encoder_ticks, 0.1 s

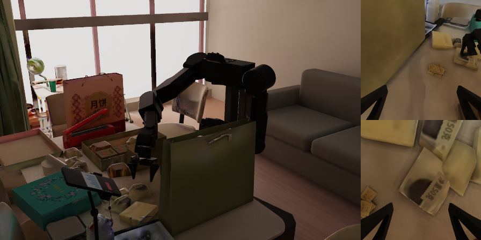R joints -65 2 83 -52 -71 -21 61, 701 33 69, 27 15 -95, 47 -88 0, 80. L joints -9 8 -24 123 -32 32 -59, 467 153 168, 85 31 -42, 34 -94 0, 99. Torso joints 80. Base. Camera 1541 1157 848, -65 -68 -34, -73 69 0
1307,2076,2988,1458,1241,1807,2738,80,1949,2135,1777,3451,1689,2416,1381,99,80,0,0,2048

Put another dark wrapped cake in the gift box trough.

1307,2076,2988,1466,1242,1825,2732,86,1949,2135,1777,3451,1689,2416,1381,99,80,0,0,2048
